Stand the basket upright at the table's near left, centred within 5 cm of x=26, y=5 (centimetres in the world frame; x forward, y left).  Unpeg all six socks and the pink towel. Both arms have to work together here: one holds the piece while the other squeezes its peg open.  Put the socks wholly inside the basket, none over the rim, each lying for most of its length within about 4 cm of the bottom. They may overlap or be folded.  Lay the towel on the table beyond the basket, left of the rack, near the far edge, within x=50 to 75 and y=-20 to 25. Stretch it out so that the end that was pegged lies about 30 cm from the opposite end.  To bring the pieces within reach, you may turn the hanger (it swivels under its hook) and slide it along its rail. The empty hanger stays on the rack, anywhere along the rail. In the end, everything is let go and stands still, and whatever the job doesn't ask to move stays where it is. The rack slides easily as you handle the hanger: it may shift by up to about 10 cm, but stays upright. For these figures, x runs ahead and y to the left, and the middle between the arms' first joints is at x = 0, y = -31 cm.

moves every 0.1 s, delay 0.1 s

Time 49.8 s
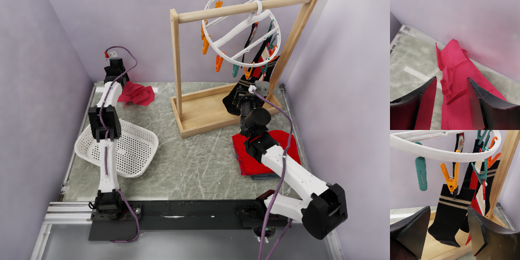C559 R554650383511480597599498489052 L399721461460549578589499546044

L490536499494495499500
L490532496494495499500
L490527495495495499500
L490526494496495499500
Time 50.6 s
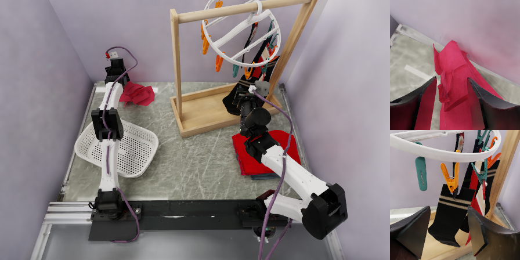C559 R554650383511480597599498489052 L398725463460550576588500547044

L494522495497497499500
L497515496498498500500
L500505498
L501495502
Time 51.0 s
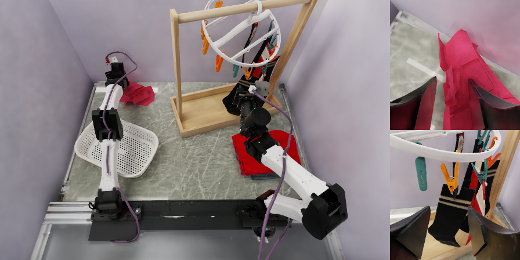C559 R554650383511480597599498489052 L396732461458554573587501550044

L502488505503500500500
L502489504503501500500
L502489504
L502493503
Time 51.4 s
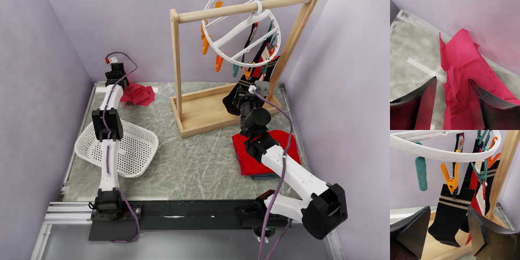C559 R554650383511480597599498489052 L396733461457554572586501551044

L502494502
L502494502
L502494502
L501494502
L501495501
L501497500
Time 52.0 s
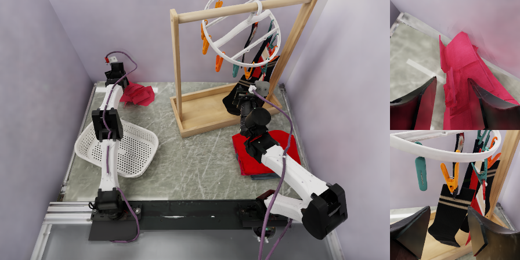C559 R554650383511480597599498489052 L396731462457553573586501551044

hold
hold
L501500499500500500460
L500500499500500500460
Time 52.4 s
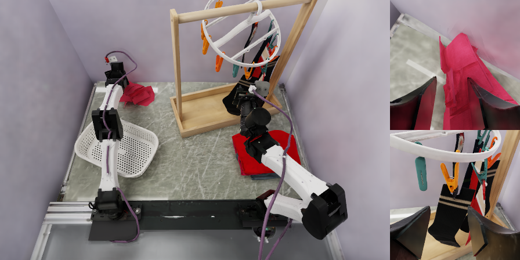C559 R554650383511480597599498489052 L396731462457553573586501551038

L500500499500500500468
L500499499500500500472
L500498500500500500472
L500496500500500501472
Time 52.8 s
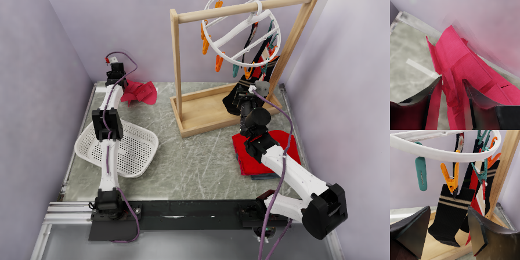C559 R554650383511480597599498489052 L396732461457554573586501550029

L500495501
L500495501
L499495501
L499495500
L499496500
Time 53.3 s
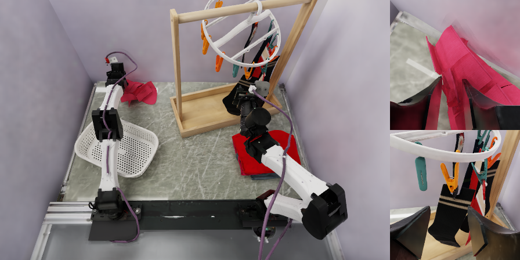C559 R554650383511480597599498489052 L396732461457553573586501550029

hold
L499498499
L498498499
L498499500
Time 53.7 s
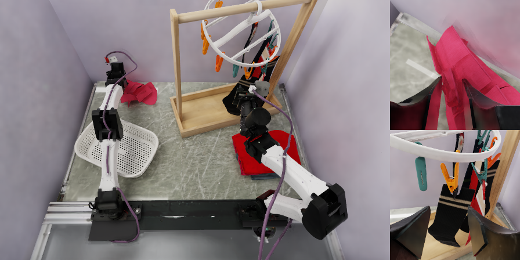C559 R554650383511480597599498489052 L396732462457553573586500550029

L499498500
hold
L499503499
L499505499
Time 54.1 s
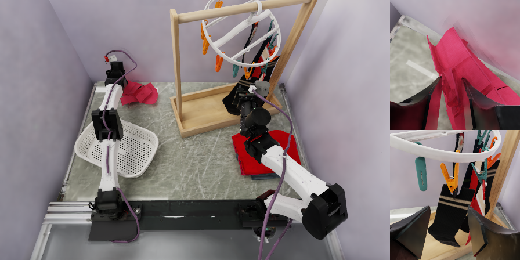C559 R554650383511480597599498489052 L396730462457553573586501550029

L500505499
L500505499
L499503497
L498501495500501499490
L497496490500503499490
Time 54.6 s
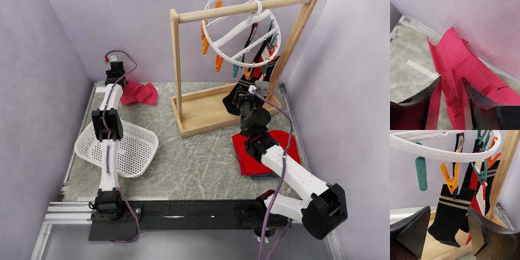C559 R554650383511480597599498489052 L395730462457553573586501550029

L496485489501505500490
L494476490503506499490
L492473492505506499490
L493479495505505499490
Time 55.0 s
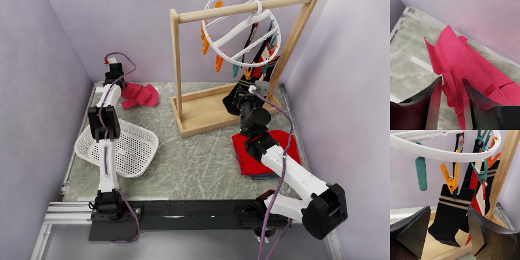C559 R554650383511480597599498489052 L395730456458556572587504549029

L496486497504505499490
L500493502504505499490
L503499503502504498490
L503500503502504498490
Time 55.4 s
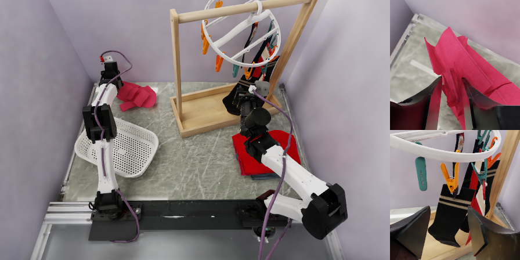C559 R554650383511480597599498489052 L392725454459554574588503547029

L502499503502503498490
L502499502502503498490
L501499502
hold
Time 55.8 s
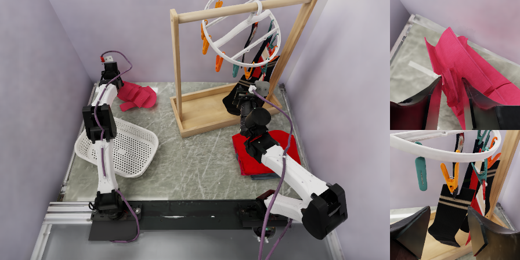C559 R554650383511480597599498489052 L393726455461554575589502545029

L500497501
L500496501
L500497500
L500498500
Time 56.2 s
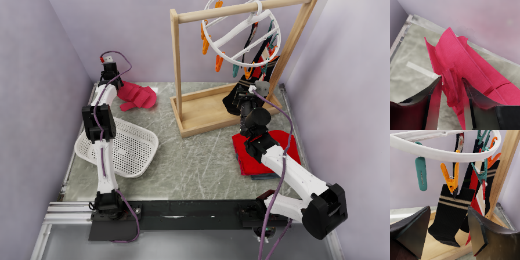C559 R554650383511480597599498489052 L393726455463553576590500544029

hold
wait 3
L497499496499501500490
L495496492500503500490
L490489483500507500490
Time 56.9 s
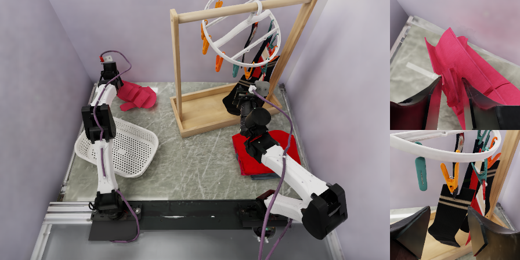C559 R554650383511480597599498489052 L393725455463553576590500544029

L485481478501510500490
L482475477502513501490
L482473480503514501490
L484483483502515501490
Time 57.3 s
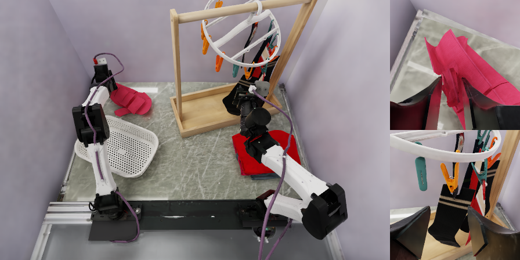C559 R554650383511480597599498489052 L389723447468555577592501539029

L487496485500516500490
L488511487497515499490
L487521489496514499490
L486527490495513498490
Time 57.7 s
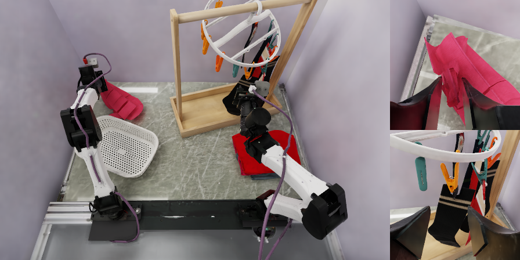C559 R554650383511480597599498489052 L380717441477554581596501527029

L486531491495512498490
L487534492494512498490
L488540492493511498490
L493542494492510497490
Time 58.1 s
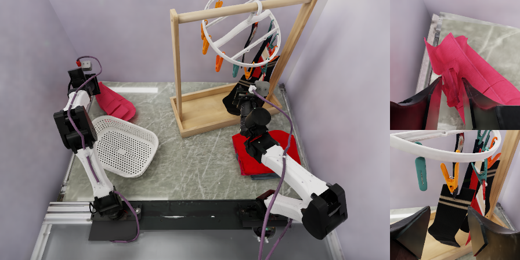C559 R554650383511480597599498489052 L373718438483554582598501519029

L498543496492508497490
L503538498493506496490
L505530500494505497490
L506525501495504497490
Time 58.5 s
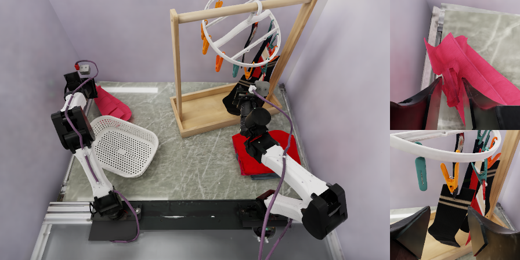C559 R554650383511480597599498489052 L371723436487557581599502515029

L505525501495503497490
L504525501495503497490
L504525501495502497490
L504523500496502497490
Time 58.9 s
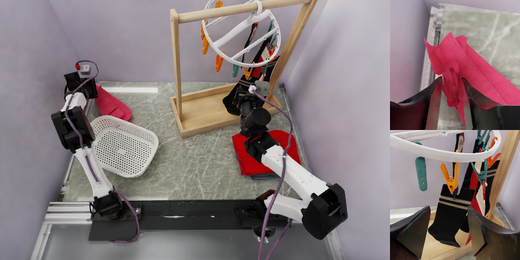C559 R554650383511480597599498489052 L371723436488557582599502513029

L504518498496501497490
L503507499
hold
L500497501
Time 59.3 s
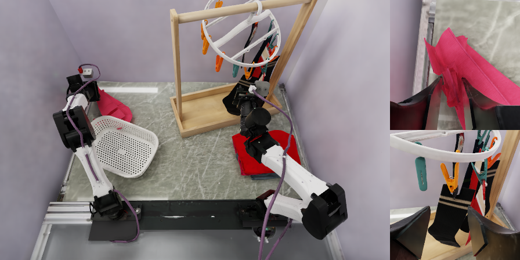C559 R554650383511480597599498489052 L372730436491561579599499511029

L500497501
L499498501
L499498501
L500498501
L499498501
L499498501
L499498501
L499498501
L503492501
L507486502501501501490
L517472503500502501490
L526459503499503500490
L533446503499504500490
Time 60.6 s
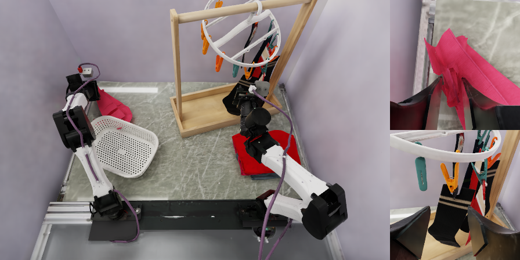C559 R554650383511480597599498489052 L372728436492561578599499511029

L539436503499504501490
L542431500500504501490
L541431497500502501490
L542435491499501501490
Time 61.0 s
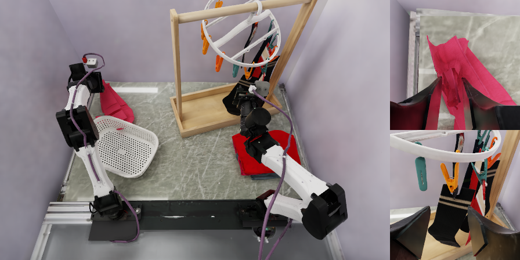C559 R554650383511480597599498489052 L381717439497562578600499505029

L543439488499500500490
L546442484499501500490
L548441482
L549439481501500500490
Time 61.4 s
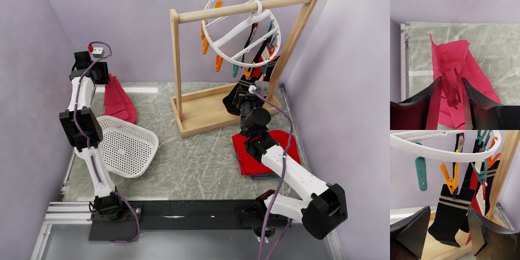C559 R554650383511480597599498489052 L396700439501562579600499500029

L550438481502500501490
L550439480502500501490
L549440480502500501490
L545444480502499500490
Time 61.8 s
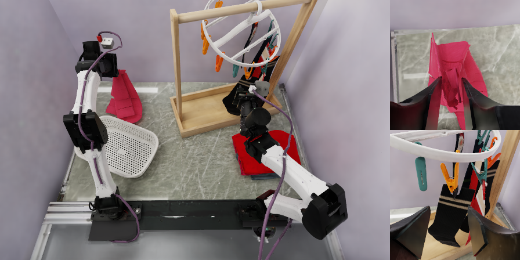C559 R554650383511480597599498489052 L409687436504561579600499495029

L542448479501499500490
L530460480
L521471482
L509493488496496500490
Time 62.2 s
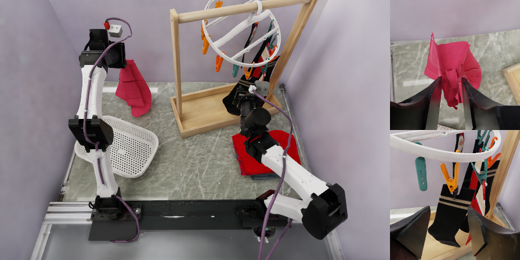C559 R554650383511480597599498489052 L424669433507556583600500491029

L502510491493496500490
L500516495494496501490
L500515498495497501490
L500511499496497501490
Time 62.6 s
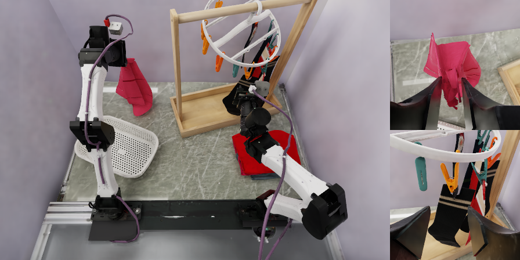C559 R554650383511480597599498489052 L426665431507557582600500492029

L500506499498497501490
L501506499498497500490
L502504500
L501504500
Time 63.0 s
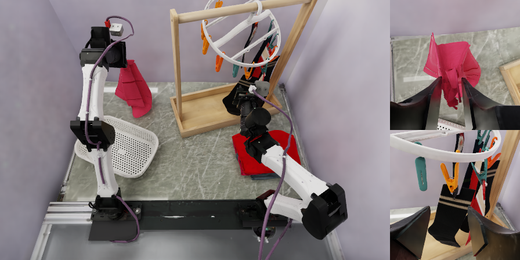C559 R554650383511480597599498489052 L426666430505558581600500494029

L500502500
L499503500
L500502500
hold
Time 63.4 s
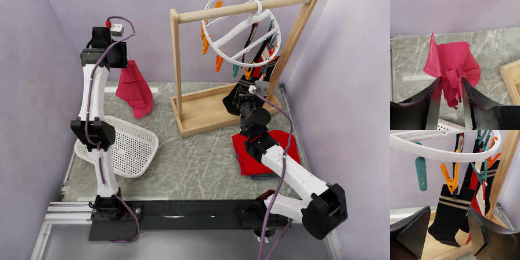C559 R554650383511480597599498489052 L426667430505559581600500495029

hold
L500498500
L500498500
L500498500
L500496500
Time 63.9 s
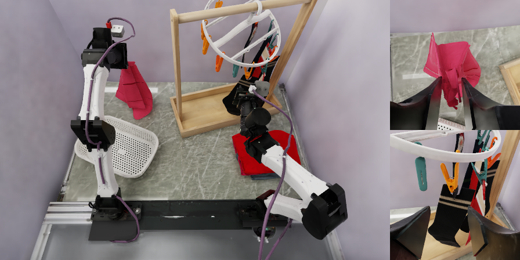C559 R554650383511480597599498489052 L426668430504560580600500495029

L500495500
L500495500
L505495502503506500490
L510495504505510499490
L523495508508522497490
L534490510513533496490
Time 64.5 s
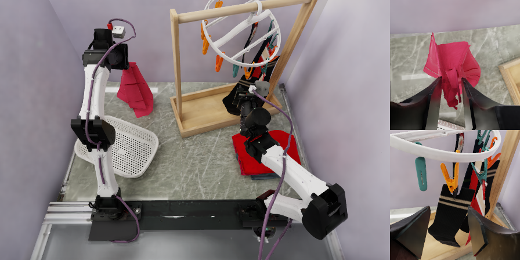C559 R554650383511480597599498489052 L427671431507560580600499492029

L543482512517541494490
L548478512520546493490
L543477512521545493490
L537486512519543494490
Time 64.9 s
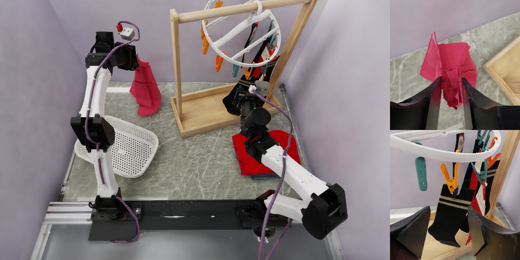C559 R554650383511480597599498489052 L439670434537550578591495460029

L517501511513535497490
L500512507508527499490
L480521499503518501490
L467526493498511502490
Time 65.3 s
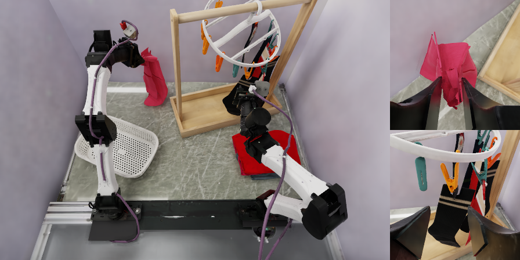C559 R554650383511480597599498489052 L445668439560538571577499436029

L461527490498508503490
L459532491497507504490
L459537491497506505490
L458540491496506506490
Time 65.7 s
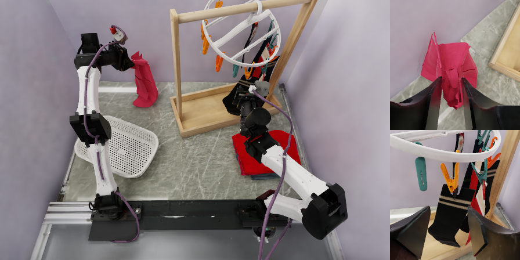C559 R554650383511480597599498489052 L433673439561540568574502433029

L457543490496505508490
L457542490497506509490
L456548488496504511490
L456556487495504511490
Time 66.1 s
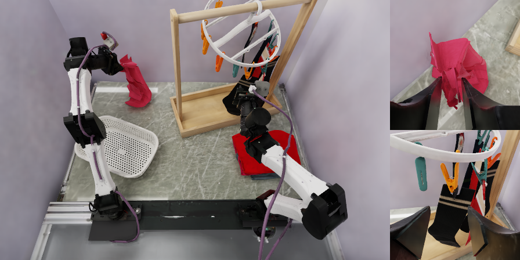C559 R554650383511480597599498489052 L417680438558544569572512432029

L458559487495504512490
L459549489498504515490
L460538492502504517490
L462537493503504518490
